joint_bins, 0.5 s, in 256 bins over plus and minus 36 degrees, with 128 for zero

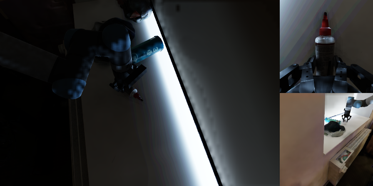R joints -193 -42 72 -122 -90 33, 772 -40 36, 3 -1 -100, -72 -69 -1, 37. Camera 807 -416 702, 3 45 -89, 100 -6 0

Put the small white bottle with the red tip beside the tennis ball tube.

128 128 128 128 128 128 231
